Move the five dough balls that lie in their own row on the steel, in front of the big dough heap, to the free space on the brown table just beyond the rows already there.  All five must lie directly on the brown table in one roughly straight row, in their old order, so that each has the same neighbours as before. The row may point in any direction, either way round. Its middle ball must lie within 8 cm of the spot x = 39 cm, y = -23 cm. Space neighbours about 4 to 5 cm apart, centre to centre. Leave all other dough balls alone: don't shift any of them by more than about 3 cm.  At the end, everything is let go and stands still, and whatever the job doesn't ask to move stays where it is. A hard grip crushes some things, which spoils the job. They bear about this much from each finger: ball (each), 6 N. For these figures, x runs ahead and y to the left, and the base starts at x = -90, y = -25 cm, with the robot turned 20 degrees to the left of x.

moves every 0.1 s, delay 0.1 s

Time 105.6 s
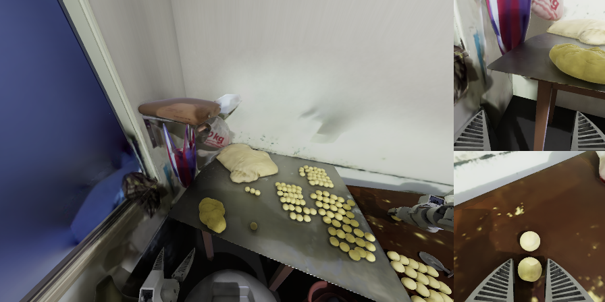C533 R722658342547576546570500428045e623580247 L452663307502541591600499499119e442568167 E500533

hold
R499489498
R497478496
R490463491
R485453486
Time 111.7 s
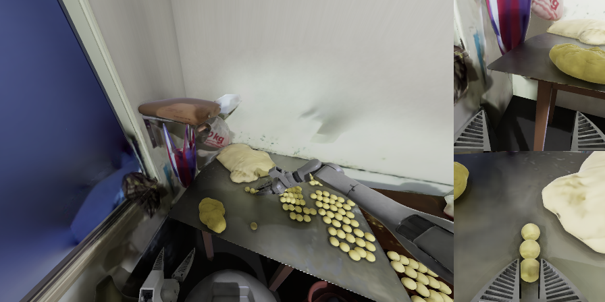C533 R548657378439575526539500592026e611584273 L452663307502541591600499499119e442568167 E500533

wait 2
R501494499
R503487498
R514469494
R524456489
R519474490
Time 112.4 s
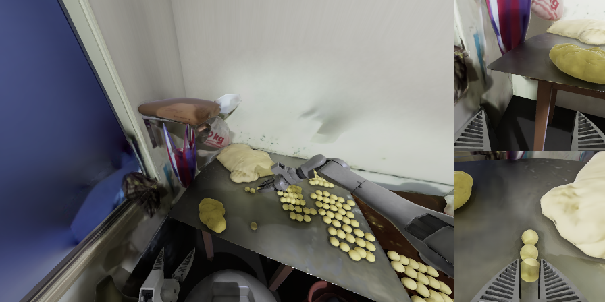C533 R551647378439575527539499592026e614581272 L452663307502541591600499499119e442568167 E500533

R508495493e509491496
R500501495e504496499
R501498500
R499498501
R499498501
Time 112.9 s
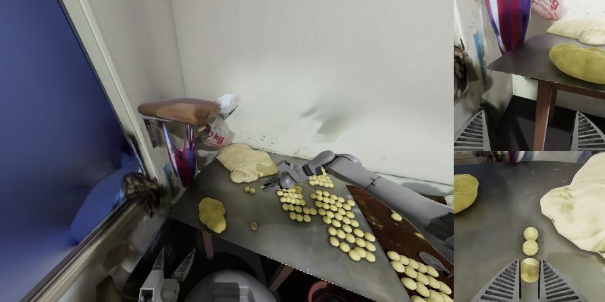C533 R554644375439575526539500592026e618578270 L452663307502541591600499499119e442568167 E500533

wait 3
R501498503501501500500e500500499
R505495511502505502500e500502498
R510492522503510504500e499504496
R519491530504516505500e497507494
R530488536504521505500e497509491
R542491535504524506500e496510488
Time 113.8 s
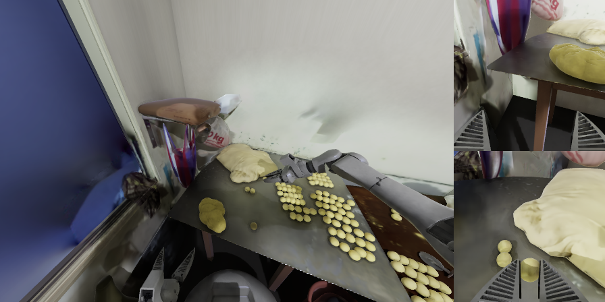C533 R561636389441569543555496583026e618579269 L452663307502541591600499499119e442568167 E500533

R557491535504528507500e496511486
R575497528502531507500e497512483
R590503517500533507500e497511481
R604510503498535506500e498511478
R615518485496537506500e498511475
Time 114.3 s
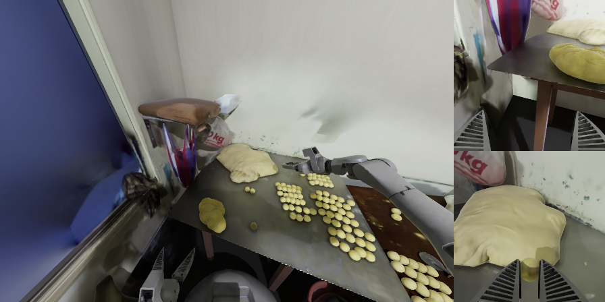C533 R599627407467558575591500541026e616584261 L452663307502541591600499499119e442568167 E500533

R620525466495537505500e499510472
R621533447493536504500e500508470
R617536430491535504500e500506470
R610536416490533503500e501504470
R598535407489530502500e501503471
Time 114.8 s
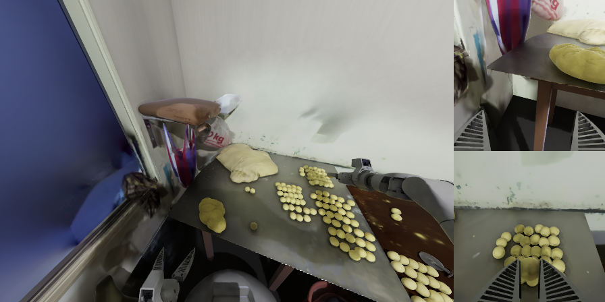C533 R664633387515562577597508475026e617587249 L452663307502541591600499499119e442568167 E500533

R585533402489527502500e501501472
R570528404489524502500e501500474
R556523411490520502500e501499477
R542517425492516501500e501499481
R528513442493512501500e500499485
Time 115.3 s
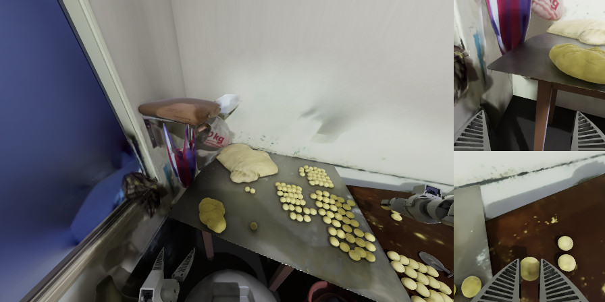C533 R705642343543572554576503435026e618587237 L452663307502541591600499499119e442568167 E500533

R514510464495506501500e500499490
R505506484498502500500e499500495
R501505493
R500502496
R501501497
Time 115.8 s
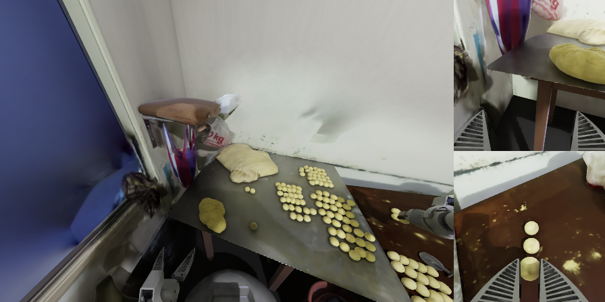C533 R710645332547575547570501429026e618587233 L452663307502541591600499499119e442568167 E500533

R501501497
R501502497
R501501498
R501501498
hold
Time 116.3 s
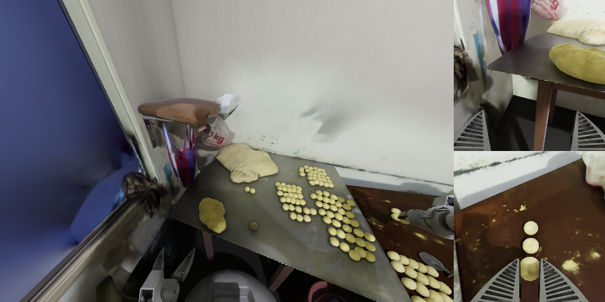C533 R710645331547575547570500429026e618587233 L452663307502541591600499499119e442568167 E500533

hold
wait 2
R502505502
R504511505
R504511508
R505509509
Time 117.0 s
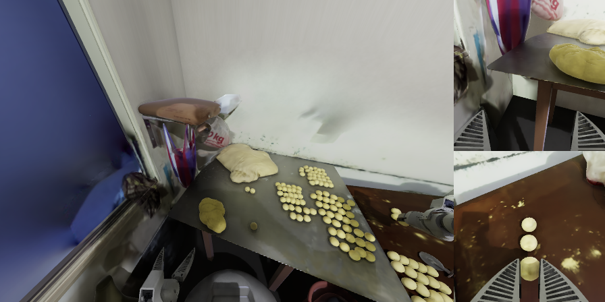C533 R711649331547575546570499429026e618587234 L452663307502541591600499499119e442568167 E500533

R505509509
R504505508
R503506507
R503510506
R502508505
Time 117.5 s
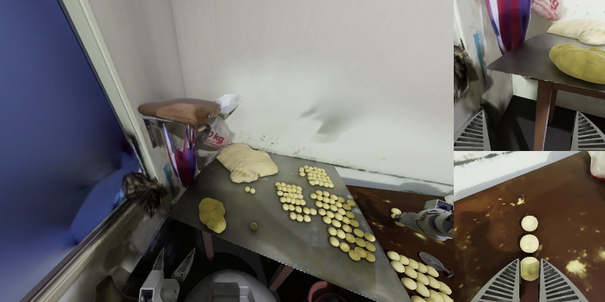C533 R713655333547575546570499429026e618587236 L452663307502541591600499499119e442568167 E500533

R502505505
R501505505
R500503504
R500502503
R499501503500500500521
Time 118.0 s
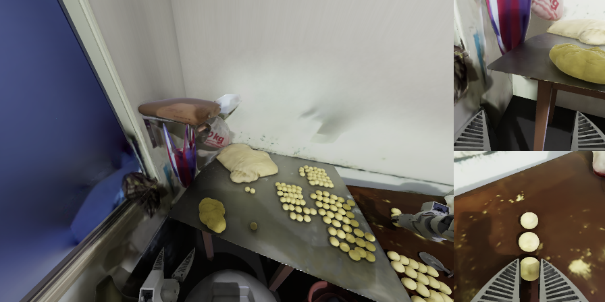C533 R714658334547575546570500429026e617587237 L452663307502541591600499499119e442568167 E500533

R499501502500500500521
R499500502500500500511
R499500502
R499500502
R499500502
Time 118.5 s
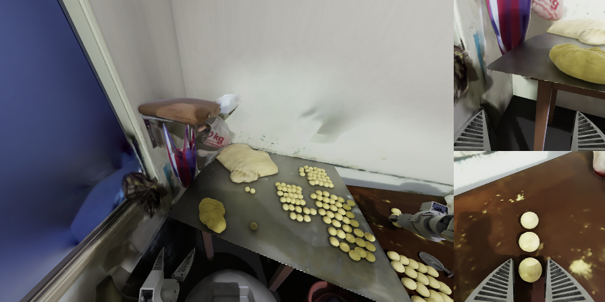C533 R714658335548575546570499428045e617587237 L452663307502541591600499499119e442568167 E500533

R497489499
R496478497
R490462493
R485451488
R488471491
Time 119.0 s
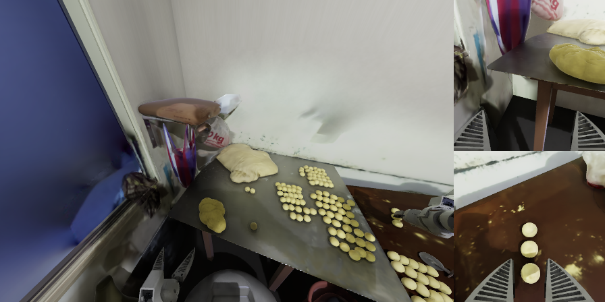C533 R712645333548575546569500428045e618586236 L452663307502541591600499499119e442568167 E500533

R494495497e503496492
R498502499e503496494
hold
hold
hold
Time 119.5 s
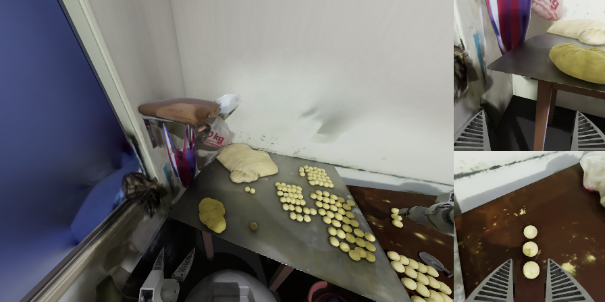C533 R710641331548575546570499428045e619585234 L452663307502541591600499499119e442568167 E500533

hold
R496500505501499501500e500500500
R488501519502495501500e499501504
R475502539503491501500e498503509
R463500558505487500500e497504515
R450496574507483500500e495505519
R435492585509479500500e495505524
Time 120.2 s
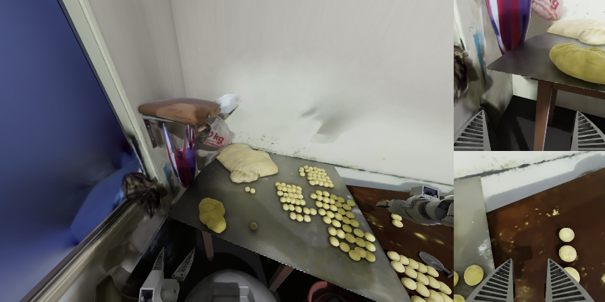C533 R696644348538574555580503440045e618587238 L452663307502541591600499499119e442568167 E500533

R421486590509475500500e494505527
R406483590509472500500e494503530
R394478587510469499500e494502531
R384476577509467499500e494500531
R377476563508465498500e494498532
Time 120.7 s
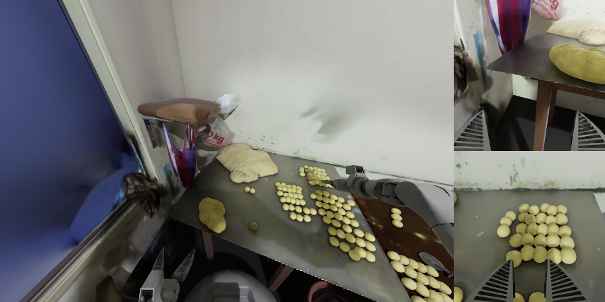C533 R646642390503566575599509488045e614589250 L452663307502541591600499499119e442568167 E500533

R375476547507464497500e494497531
R376480528505463496500e495495530
R384484510503463495500e496493528
R396490495502465495500e497492526
R411495483500467494500e498491523
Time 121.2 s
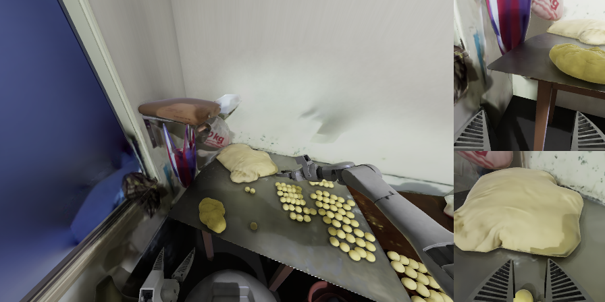C533 R580640401457564564584504553045e611587264 L452663307502541591600499499119e442568167 E500533

R427500474499469493500e499491521
R444502471499473493500e499491518
R459504470498477493500e500492515
R472504473498481494500e500493513
R483502481499486495500e500494510
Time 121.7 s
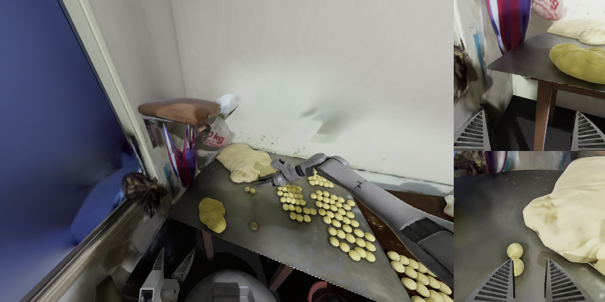C533 R548645383440573533548500588045e610584272 L452663307502541591600499499119e442568167 E500533

R492500490499492497500e500496506
R498497499e500497504
R501497503
R501498502
R501498501
